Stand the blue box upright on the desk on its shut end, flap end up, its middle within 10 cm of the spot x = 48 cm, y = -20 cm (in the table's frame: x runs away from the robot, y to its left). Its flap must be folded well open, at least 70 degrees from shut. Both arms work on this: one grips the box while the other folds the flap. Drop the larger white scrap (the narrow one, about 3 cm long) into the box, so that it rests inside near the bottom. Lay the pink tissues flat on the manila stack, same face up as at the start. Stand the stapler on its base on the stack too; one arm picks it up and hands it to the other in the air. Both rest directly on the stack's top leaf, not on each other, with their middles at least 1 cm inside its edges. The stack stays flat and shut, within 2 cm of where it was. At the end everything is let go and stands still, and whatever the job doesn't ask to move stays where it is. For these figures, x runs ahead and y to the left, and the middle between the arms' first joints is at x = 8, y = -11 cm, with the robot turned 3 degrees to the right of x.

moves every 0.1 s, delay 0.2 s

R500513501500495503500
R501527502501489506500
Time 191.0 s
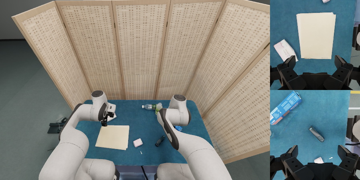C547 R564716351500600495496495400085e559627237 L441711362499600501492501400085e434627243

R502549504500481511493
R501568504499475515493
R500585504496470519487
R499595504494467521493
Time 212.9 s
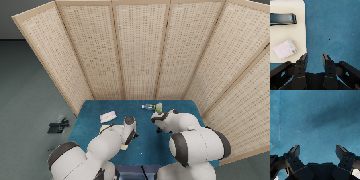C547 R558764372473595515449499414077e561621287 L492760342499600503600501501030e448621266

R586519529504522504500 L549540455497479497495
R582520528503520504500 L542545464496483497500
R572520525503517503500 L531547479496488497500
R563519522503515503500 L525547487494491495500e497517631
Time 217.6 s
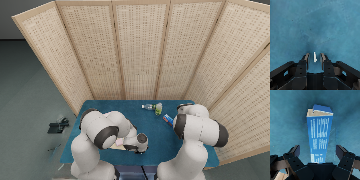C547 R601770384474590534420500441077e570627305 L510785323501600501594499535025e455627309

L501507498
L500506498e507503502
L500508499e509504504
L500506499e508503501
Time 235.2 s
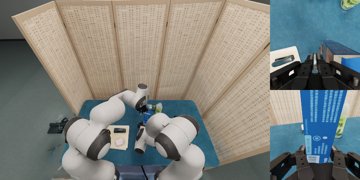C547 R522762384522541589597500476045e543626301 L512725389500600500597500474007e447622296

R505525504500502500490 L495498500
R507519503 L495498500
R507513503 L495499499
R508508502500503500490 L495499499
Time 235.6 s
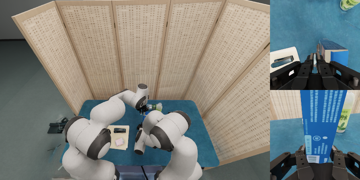C547 R521769385521540589597500477045e540631309 L512725389500600500597500474007e447622297

R508504503500503500490 L496499499
R508502502500503501490 L497499498
R509502502499503501490 L497499498
R509502501499503501490 L498499498
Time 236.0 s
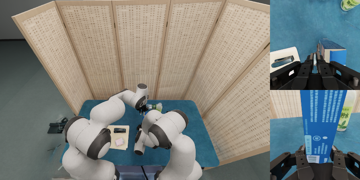C547 R521771385521540589597500477045e539632311 L511725390500600500597500475007e447622297

R509502501 L498499497
R509502501 L498499497
R508502501 L498500497
R505503500 L498501497
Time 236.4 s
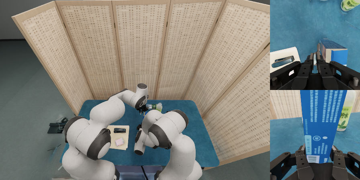C547 R522771385522540589597500476045e539632311 L511725390500600501597500475007e447622296

R503502499 L499501498
R501502499
hold
hold
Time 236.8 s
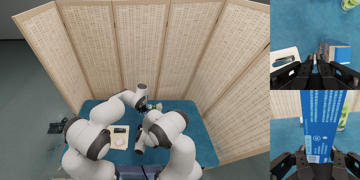C547 R523771385523541588597500475045e539632311 L510725389500600500597501475007e447622296

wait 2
L507501499
L513502499
L518502498
L523503498
L526504498
L528504499
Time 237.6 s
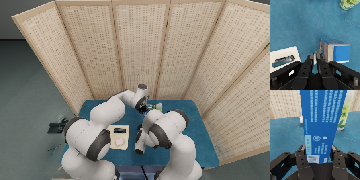C547 R523771385523541588597500475045e540632311 L512725388500600500596501473007e448622295

L529504501
L529505503
L525505505
L520506507
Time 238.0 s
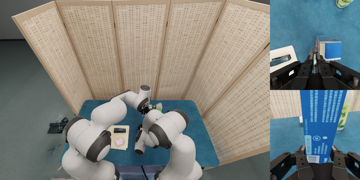C547 R523771385523541588597500474045e540632311 L517725385500600500596500473007e448622295

L516505509
L513504510
L512504510
L512503509
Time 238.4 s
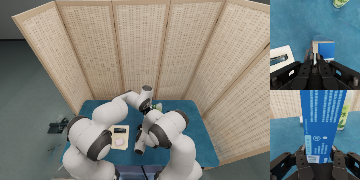C547 R523771385523541588597501474045e540632311 L520725385501600500596499473007e449622297

L512501509
L511499508
R498500500 L512494505
R496499499 L513489502
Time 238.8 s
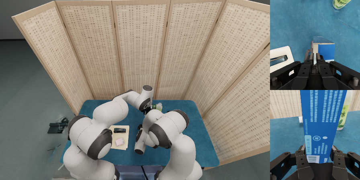C547 R524772386524541588596501473045e540632312 L521725386500600500597500474007e449623298

R495499499 L516486500
R495499499 L518485499
R495498500 L521487498
R496497500 L522490497
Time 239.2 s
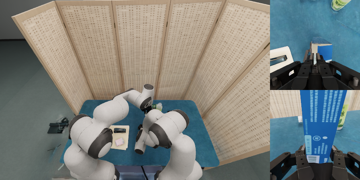C547 R524772385524542588596500473045e540633312 L523722386500600500597500474007e449623299

R497497501 L522496497
R501497502 L520500497
R505498502 L518505497
R507499501 L516508498
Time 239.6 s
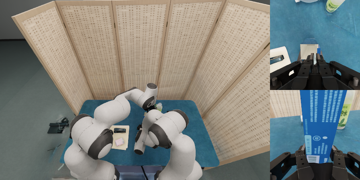C547 R522772385522542588597501475045e539633312 L530719385501600501597499474007e450623299

R507499501 L510507499
R507500500 L506504501
R506500500 L497503505
R504500499 L489503507
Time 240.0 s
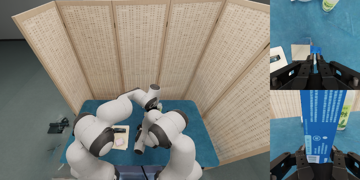C547 R522771386523541588597500475045e539633312 L534721383501600500597499474007e451624301

R501500498 L484504509
R500500498 L479505511
R500500498 L477506510
R500500498 L475507509
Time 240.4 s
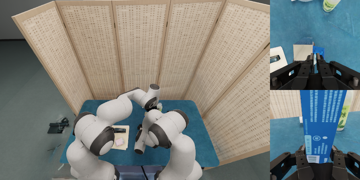C547 R523771386524541588597500474045e539633312 L532722385501600500597499476007e451624302

R500500498 L480507505
L486505502
L491504500
L494502499
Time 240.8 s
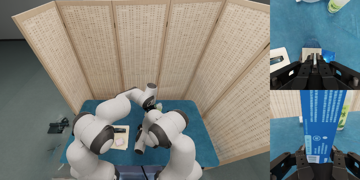C547 R524772385524541588597500474045e539633312 L527723388500600499597499476007e451624303

R499498500 L494502499
R499498500 L494502499
R499498500 L494502499
R499498500 L494501500
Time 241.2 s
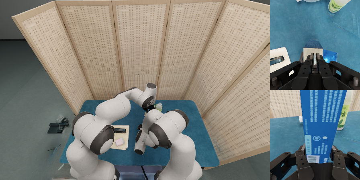C547 R524772385524541588597500474045e539633312 L527723388500600499597500475007e451624303

R499498500 L495499500
R499498500 L496498500
L497497500
L498497499
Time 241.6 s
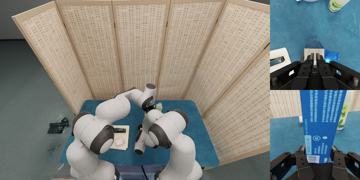C547 R524772385524541588597500474045e540633312 L526724388500600500597500475007e450624302

hold
hold
hold
hold
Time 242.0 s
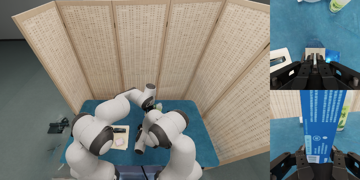C547 R523771386523541588597500474045e540632311 L525723387500600501597500475007e450624301

hold
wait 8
L501501501499500500516
L501501501499500500516
L501501501499500500516
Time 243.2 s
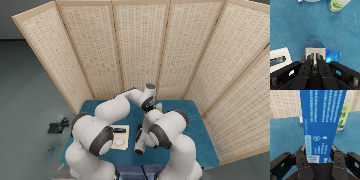C547 R523771385523541588597500475045e540632311 L525723387500600500597500475007e450624301

L502501501499500500505
L502501501
hold
L502500501
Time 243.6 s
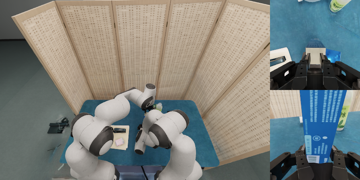C547 R523771385523541588597500475045e540632311 L525724387500600500597500475022e450624301

L502499501
L502498501
L501498501
hold
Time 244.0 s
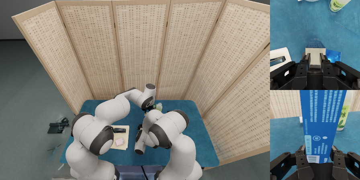C547 R523771385523541588597500475045e540632311 L525724388500600500597500475022e450624302

R500505500500500498490 L500490499500500500507
R500510500500500496490 L500481498500500500507
R500515500500500494490 L499467495500500500521
R500519500499500492490 L498456491500500500515
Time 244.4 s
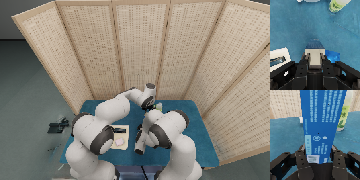C547 R523771385523541588597500475045e539633312 L526722388500600500597500475029e450624301

R500522500499500491490 L495448478500500500534
R499523502499501491490 L492444466500500499522
R498519504500501492490 L491452457500500498533
R498516505500501494490 L489462452500500498521
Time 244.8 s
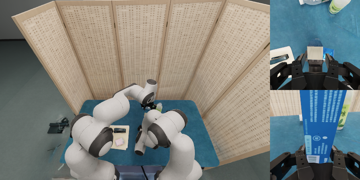C547 R524774384524540588597496476045e538634313 L525711387498600500597501475057e449623297

R499513505499502495490 L489476455501500499521
R499511505499502495490 L488488459500500499512
R500509505500502496490 L491498469500499499507
R500509505500502496490 L493502478
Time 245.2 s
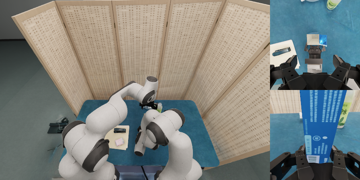C547 R523776384524540588597495476045e537636316 L523699377499600500596501474085e448620287

R500509504500502496540 L495504485
R500508502499502497540 L497504487
R500505501499501498540 L497504488
R501501501500501500534 L498503488
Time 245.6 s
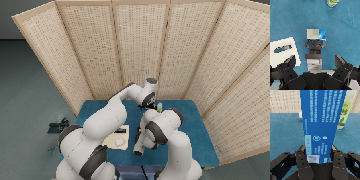C547 R523777385526539588597492475048e536637317 L522699375498600501597502474085e447620283

R502498501500500500521 L497502490
R502496500500500500509 L497500494
R502497500 L498499498
R501497499
